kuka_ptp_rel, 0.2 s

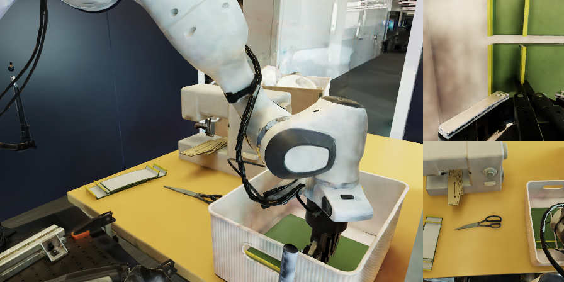R joints -24 44 -6 -100 7 144 48, 568 -329 37, 0 0 -100, 99 13 0, 4. Camera 73 -566 493, 63 70 -33, 75 -66 0

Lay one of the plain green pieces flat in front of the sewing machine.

PTP_REL {A1 0.06, A2 -0.20, A3 -0.04, A4 0.07, A5 -0.03, A6 -0.29, A7 0.06}
GRIP(0.4)
